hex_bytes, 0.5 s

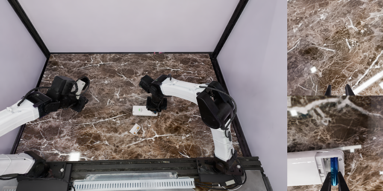R 82 809 403, 0 100 -1, 100 0 -10, 9. L -268 702 401, 27 81 51, 88 0 -47, 20. Camera 838, 2 85 53, 100 -2 0

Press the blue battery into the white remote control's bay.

805803808800800800BEA800800800800800800C9D
